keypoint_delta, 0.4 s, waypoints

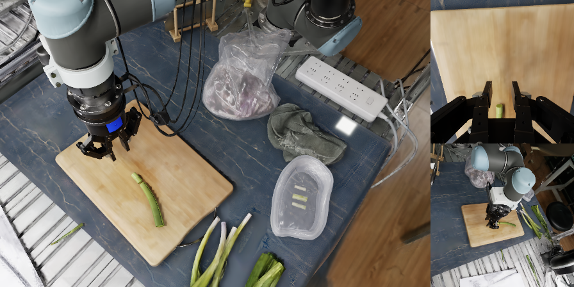R -181 695 373, 0 100 0, 73 0 69, 31. Camera 754, 3 87 49, 100 -4 0

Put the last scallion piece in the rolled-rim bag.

R538525452504501504498501496
